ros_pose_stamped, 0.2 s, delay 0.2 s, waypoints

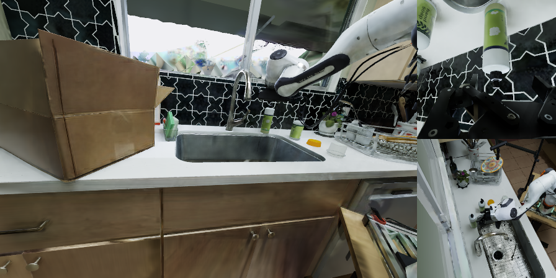R 509 602 459, 75 11 -66, -13 99 1, 88. Camera -515 418 510, 81 49 -33, 54 -83 10
pose: {position: {x: 0.5090, y: 0.6019, z: 0.4587}, orientation: {x: -0.060, y: 0.908, z: 0.031, w: 0.414}}
gripper: {position: 0.0882}

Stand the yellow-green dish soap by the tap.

pose: {position: {x: 0.5011, y: 0.5936, z: 0.4534}, orientation: {x: -0.058, y: 0.912, z: 0.024, w: 0.406}}
gripper: {position: 0.0879}
